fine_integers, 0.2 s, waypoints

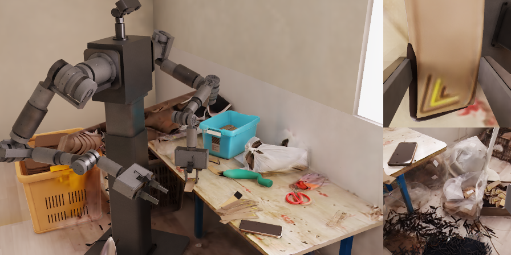R 366 -426 160, 93 -1 -37, -1 -100 1, 80. L 333 1 13, 0 0 -100, -99 -12 0, 43. Camera 947 -1675 927, -32 88 -34, 94 34 0
36588,-42611,16007,25919,17,17516,7996,33290,127,1275,23480,-20834,-69,4335

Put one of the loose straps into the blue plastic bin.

36576,-42611,15996,25931,12,17497,7994,33371,201,2897,23465,-20835,-62,3803
